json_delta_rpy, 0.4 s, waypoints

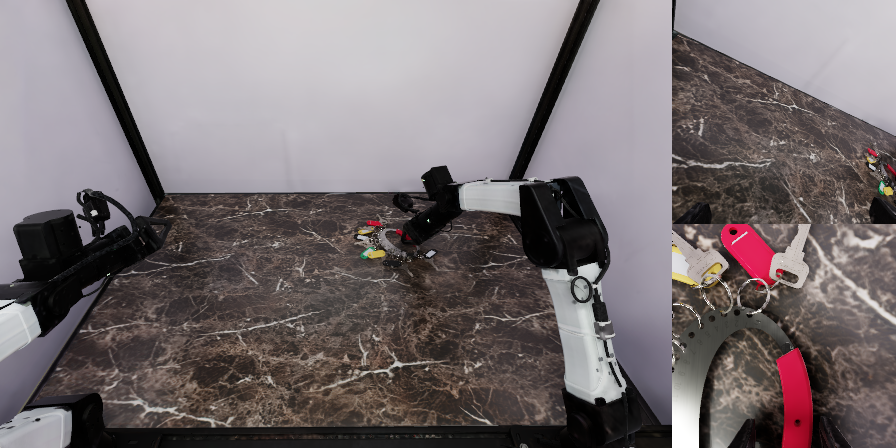R 519 -209 15, 37 33 -87, 64 -76 -2, 39. L 324 372 203, 91 -23 -34, -1 -84 54, 91. Camera -171 2 656, 76 0 -65, -1 -100 0

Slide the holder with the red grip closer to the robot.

{"right": {"position": {"x": 5.6, "y": -2.1, "z": 1.3}, "rotation": {"roll": 0.0, "pitch": -1.0, "yaw": -1.5}, "grip": 0.42}, "left": {"position": {"x": 0.0, "y": 0.0, "z": 0.1}}}
